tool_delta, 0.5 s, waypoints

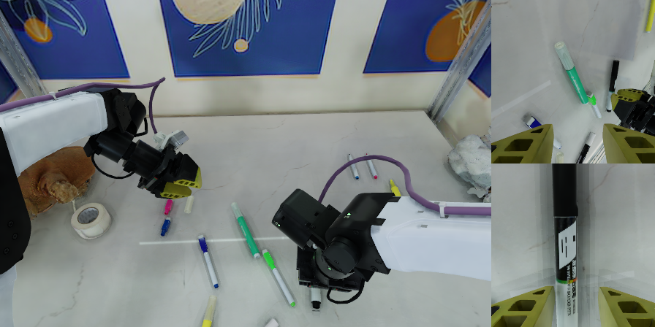R 138 536 217, 6 97 23, 99 -3 -13, 30. L -109 453 359, 74 67 -7, 67 -74 -5, 33. Camera 560, 0 73 68, 100 0 0

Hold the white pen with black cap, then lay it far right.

R503492510503500499501 L500500500501500499501
